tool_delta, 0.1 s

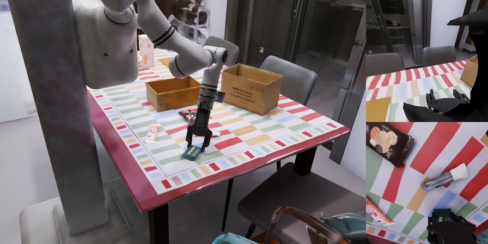R 54 605 890, -19 91 -36, 88 0 -47, 47. L 64 470 1533, 81 57 15, 20 -2 -98, 62. Camera 622, 0 49 87, 100 -1 0

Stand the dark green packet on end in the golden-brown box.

R502498494500501499493
